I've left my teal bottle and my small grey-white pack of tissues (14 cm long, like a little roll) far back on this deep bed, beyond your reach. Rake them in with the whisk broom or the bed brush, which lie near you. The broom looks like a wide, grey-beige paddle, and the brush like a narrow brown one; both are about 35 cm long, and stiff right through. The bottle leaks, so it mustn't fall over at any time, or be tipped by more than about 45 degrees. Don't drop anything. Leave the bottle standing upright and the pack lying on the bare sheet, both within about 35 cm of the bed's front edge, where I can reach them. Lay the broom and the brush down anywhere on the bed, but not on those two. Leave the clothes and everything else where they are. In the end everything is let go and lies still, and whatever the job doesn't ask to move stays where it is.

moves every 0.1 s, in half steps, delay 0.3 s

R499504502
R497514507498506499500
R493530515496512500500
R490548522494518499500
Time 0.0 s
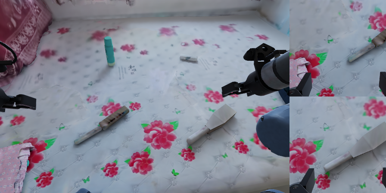C548 R583612352494588546600502508088 L402611334495588547599500510087

R488562527492522499500
R484576530490526498500
R482586531490532498500
R480596530491536496500
R479602528494538493500
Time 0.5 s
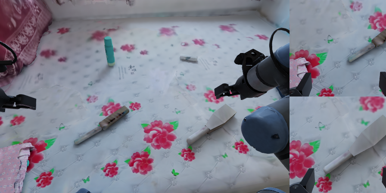C548 R581621356500590543600502496088 L402611334495588547599500510087

R480608526495540491500
R481612522498540490500
R481612518500542489500
R483610512506540487500
R485606509508540486500
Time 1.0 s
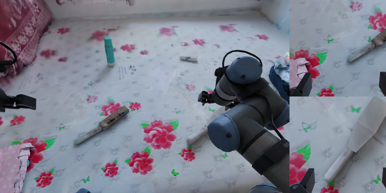C548 R577644363516592535594496468088 L402611334495588547599500510087

R489602504513536486500
R491594500515534487500
R495586498517532486500
R497578497518530489500
R500570496520526489500
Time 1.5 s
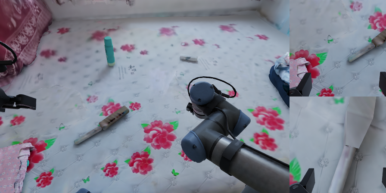C548 R574669365536588533579490439088 L402611334495588547599500510087

R501560494519522491500
R501550494519518491500
R502542495517514492500
R502532496516510494500
R502524496511508496500
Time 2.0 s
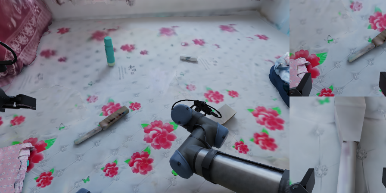C548 R573685364550579536563494423088 L402611334495588547599500510087

R501514498507504499500
R501506498
hold
hold
hold
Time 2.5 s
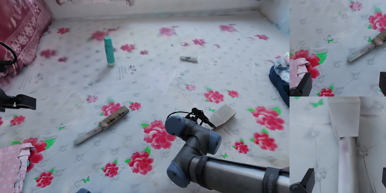C548 R574691363556573539558500418088 L402611334495588547599500510087

hold
R504512502500500500489
R506522505500500500489
R510530507500500500490
R510530507
R509530504
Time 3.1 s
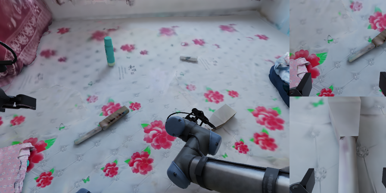C548 R574692363555573539558500418083 L402611334495588547599500510087

R509530504
R509530504
R511530505
R509528504
R511530505
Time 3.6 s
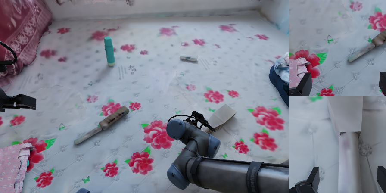C548 R576699364555573540558500418077 L402611334495588547599500510087

R508530506
R511530505
R509526504
R507518503
R503510503500502500460
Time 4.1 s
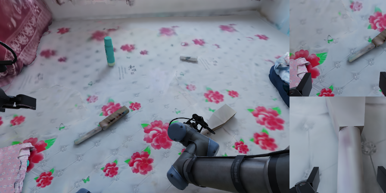C548 R578706366555573540558500418077 L402611334495588547599500510087

R502502501500502500460
R500500500500502500460
R500500500500500500460
R497500501500500500460
R497500501500500500460
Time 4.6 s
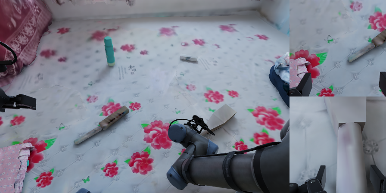C548 R579709366556573539557500418055 L402611334495588547599500510087

R500500500500500500460
hold
hold
hold
hold
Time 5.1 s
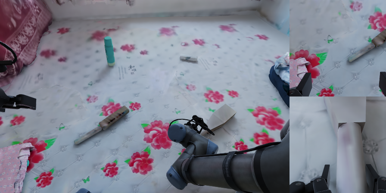C548 R579709366556573539557500418050 L402611334495588547599500510087

R500488500502498496490
R500476500502496495490
R499466502504496495490
R499466502504492495490
R499466502505486494490
R499466502506482492490
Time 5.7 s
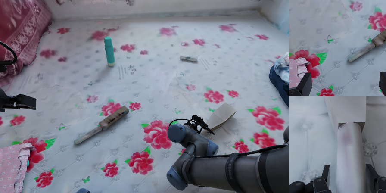C548 R579706366557572540558500419050 L402611334495588547599500510087

R499466502505482494490
R497478501503488497490
R497490501
hold
hold
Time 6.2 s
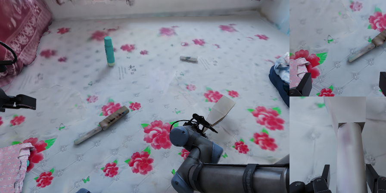C548 R579699366555568549567499425050 L402611334495588547599500510087

hold
R498498505
R491496516
R480492530497500501490
R468488547497502503490
R460488565494502504490
R456486583494500504490
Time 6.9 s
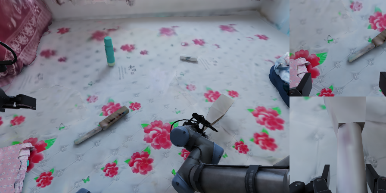C548 R578698368555567550568500426050 L402611334495588547599500510087

R453484600491498505490
R454482617493498506490
R455484633492500507490
R463486650492498507490
R473488663492496507490
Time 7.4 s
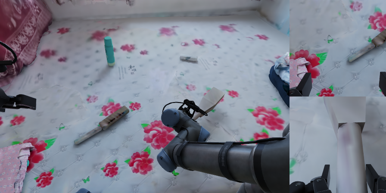C548 R569695385552571546568498427050 L402611334495588547599500510087

R487492674495494506490
R502494685495496506490
R519498691497494507490
R538500693498494505490
R557506690500492504490
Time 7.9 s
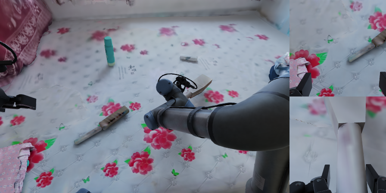C548 R562692421547577544570498428050 L402611334495588547599500510087

R576506688501492503490
R592510680501490503490
R609512667504490502490
R622514653504490500490
R633516639505490498490
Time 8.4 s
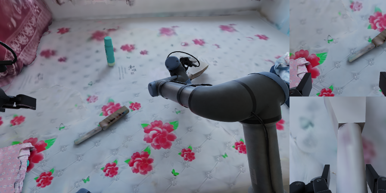C548 R573692465542579545574500433050 L402611334495588547599500510087

R639514624505490498490
R642514603506490496490
R641516586507492494490
R635514570507492494490
R629512556507494494490
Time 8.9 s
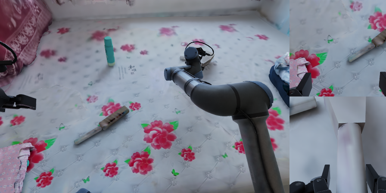C548 R602696498538577551579502439050 L402611334495588547599500510087

R615510541507494494490
R601508530505496494490
R581508521504496495490
R560506514
R534506507
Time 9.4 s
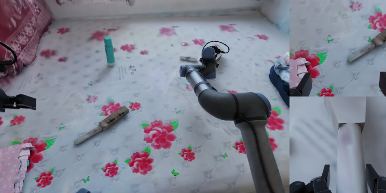C548 R631699512539572557582501443050 L402611334495588547599500510087

R514500504
hold
hold
hold
hold
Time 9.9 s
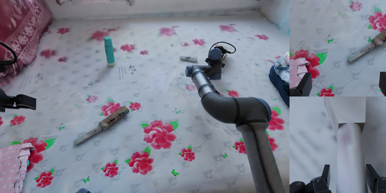C548 R641700514539571559583500444050 L402611334495588547599500510087

R500504500500488500490
R500506500498476499490
R501508498497468501490
R500500500497470501490
R498502499497472501490
R498502499497472501490
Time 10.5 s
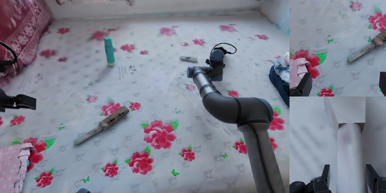C548 R641701514534571562588500452050 L402611334495588547599500510087

R498500499497470501490
R498500499497470501490
R498500499497470501490
R498506499497470501490
R498510499497470501490
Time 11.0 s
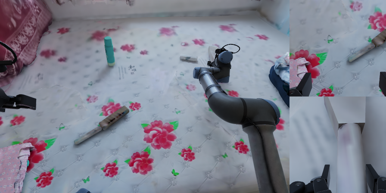C548 R641703514518573566597500474050 L402611334495588547599500510087

R496508498496472500490
R494510499496468500490
R492512499496464500490
R481512503497470501490
R472508503498482499490
